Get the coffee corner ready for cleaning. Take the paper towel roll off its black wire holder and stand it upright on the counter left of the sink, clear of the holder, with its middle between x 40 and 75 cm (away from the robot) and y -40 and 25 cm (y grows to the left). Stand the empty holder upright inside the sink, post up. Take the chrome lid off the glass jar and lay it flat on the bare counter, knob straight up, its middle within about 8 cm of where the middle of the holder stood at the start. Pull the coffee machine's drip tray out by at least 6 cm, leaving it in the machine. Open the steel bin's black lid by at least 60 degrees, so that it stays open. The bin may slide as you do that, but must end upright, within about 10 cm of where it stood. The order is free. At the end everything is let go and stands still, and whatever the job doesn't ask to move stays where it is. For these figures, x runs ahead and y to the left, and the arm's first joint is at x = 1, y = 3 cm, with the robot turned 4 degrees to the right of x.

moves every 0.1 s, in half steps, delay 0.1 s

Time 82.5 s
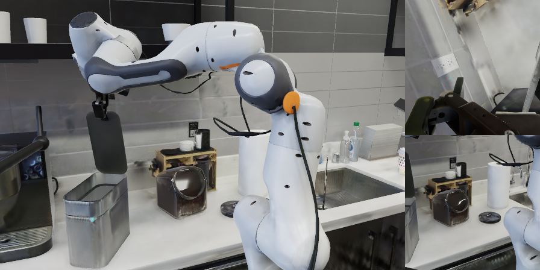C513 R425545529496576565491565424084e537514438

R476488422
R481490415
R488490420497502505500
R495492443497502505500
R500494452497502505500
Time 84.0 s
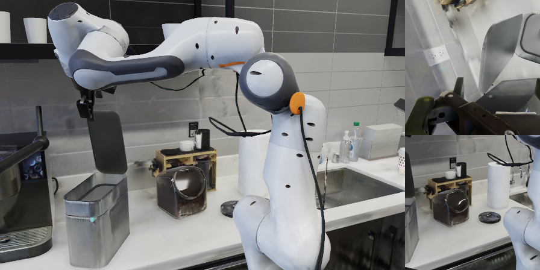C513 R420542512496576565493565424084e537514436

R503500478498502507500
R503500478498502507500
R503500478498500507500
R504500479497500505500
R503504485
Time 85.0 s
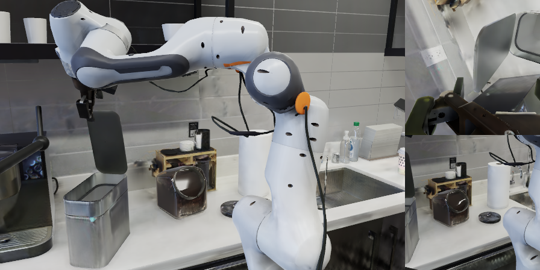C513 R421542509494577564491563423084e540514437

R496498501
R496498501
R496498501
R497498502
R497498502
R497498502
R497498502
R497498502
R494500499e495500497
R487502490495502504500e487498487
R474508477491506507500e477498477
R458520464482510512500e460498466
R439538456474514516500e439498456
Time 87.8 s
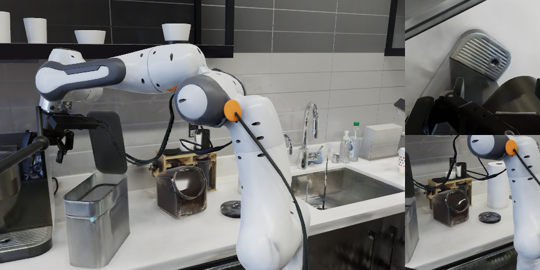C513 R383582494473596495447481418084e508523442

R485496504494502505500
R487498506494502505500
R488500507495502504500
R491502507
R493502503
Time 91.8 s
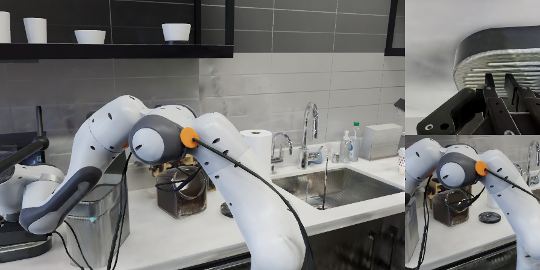C513 R365641497483581556404499471017e483541437

R492520509
R497530500
R501540489
R507548479
R510558471
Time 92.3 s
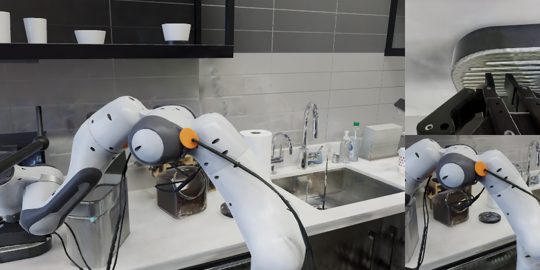C513 R364641497482580557404499471017e482542437

R515564465
R521570455
R524570450
R528570442495500497500
R533570438493500498500
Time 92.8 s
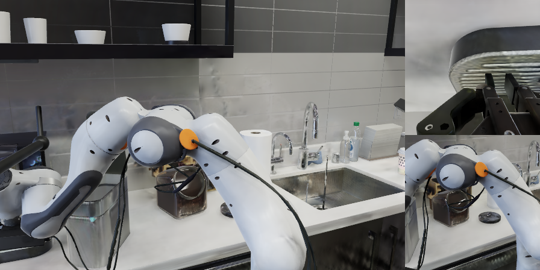C513 R364641495481578560404499471017e482541435

R536572436492500496500
R540572435492500496500
R540570435493502495500
R542570434493502495500
R542570434493502495500
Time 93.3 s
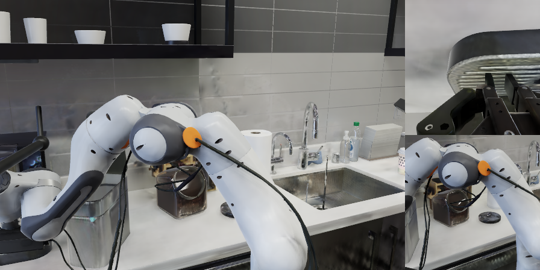C513 R365641490480578560404498470017e483540433

R543570435493502495500
R544570437493502495500
R545570438493502495500
R547572437493502495500
R547570437495502494500
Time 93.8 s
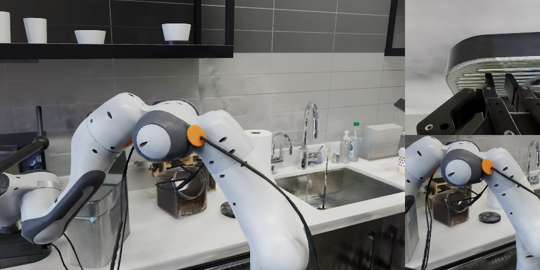C513 R367641485479578559405497470017e485538431

R547570437495502494500
R547570437495504494500
R548570439495504494500
R548570439495504494500
R549572440494504492500
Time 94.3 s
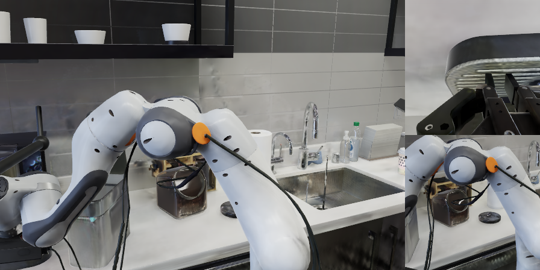C513 R369641479479578559405497470017e487536429

R549568443494504492500
R547562447494504492500
R540544463495504494500
R534524478495504494500
R531500488497504493500
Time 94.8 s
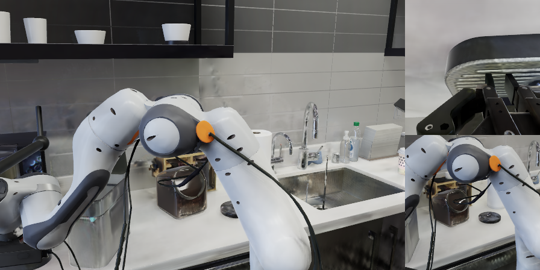C513 R370641476478578559405497469017e488534428

R529476492497504493500
R529448492497504493500
R529418492499502493500
R526426494499500493500
R525446496501500492500
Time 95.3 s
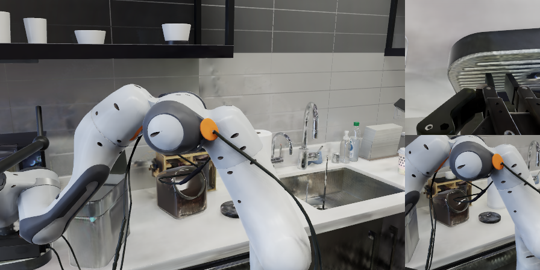C513 R371634475479579557404496471017e490532428

R526474497501500492500
R524494498501500492500
R523502500501500492500
R523502500501500492500
R520500499
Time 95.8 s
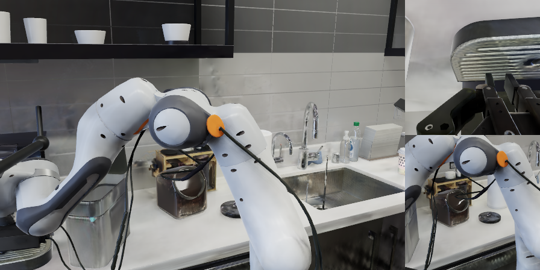C513 R372631474481580557404498471017e492530428

R514496499
R510494500
R507494499
R503496500
hold
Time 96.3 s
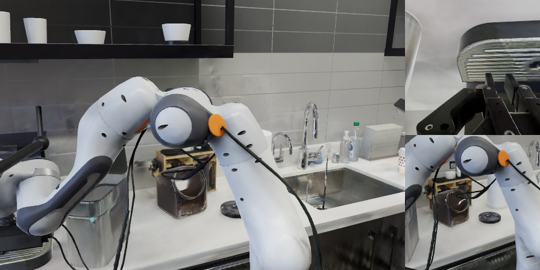C513 R374631474482580558404500471017e493530428

hold
hold
hold
R505490483498500501540
R512478467498500501540
R521466453501500502540
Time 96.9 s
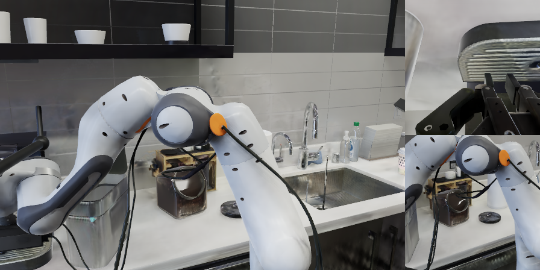C513 R374630473482580557404500471029e495529427

R528458445501500502540
R531454439501502502540
R532456441501502502537
R525470457501504502527
R517484476500504503518
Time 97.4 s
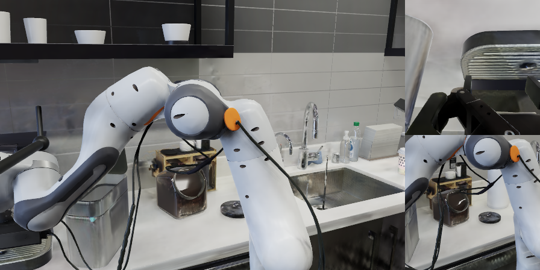C513 R378622463482580557405501469075e499525425

R509496493501506504509
R503502500501506504500
R501502502501506504500
R498500501501504504500
hold
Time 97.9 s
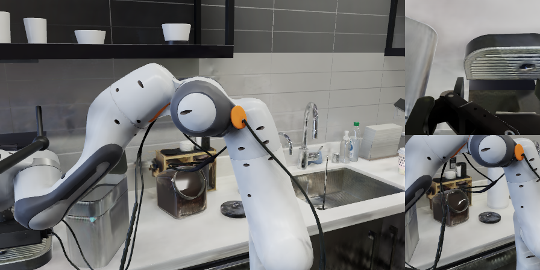C513 R380622462482581557405500470084e501524425

hold
hold
hold
hold
hold
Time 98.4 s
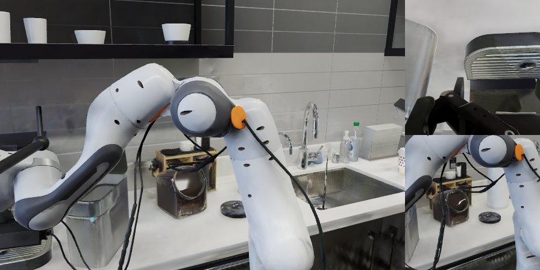C513 R380622461482580557404499471084e501524424

hold
hold
hold
hold
hold
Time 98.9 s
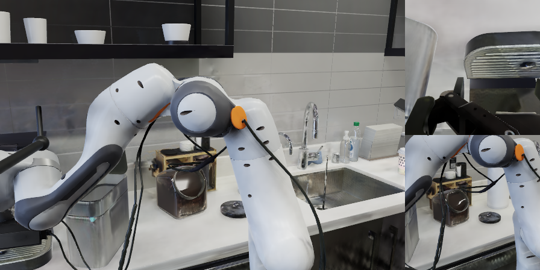C513 R379622462482580557404499471084e501524424

hold
hold
hold
hold
hold
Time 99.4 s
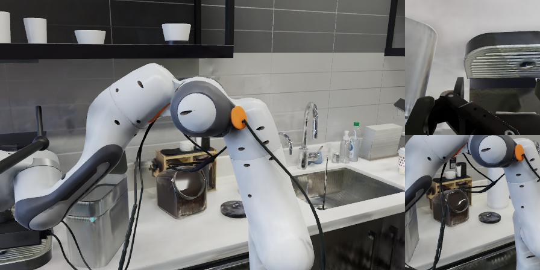C513 R379622462482580557404499471084e501524424

hold
hold
hold
hold
hold
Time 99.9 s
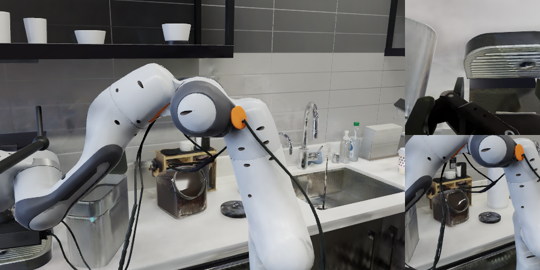C513 R379622462482580557404499471084e501524424

done
